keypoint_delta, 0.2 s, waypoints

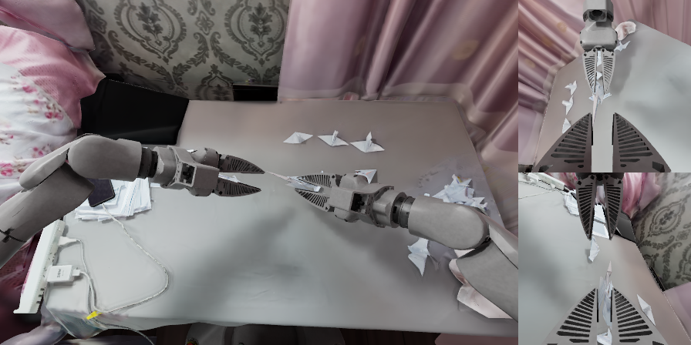R 85 617 297, -65 57 50, 22 -49 84, 21. L -29 577 292, 77 61 16, -22 50 -84, 34. Camera 716, -3 88 48, 100 4 0

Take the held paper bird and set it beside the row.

R496498501501499501497503493 L507502501499503498501498505
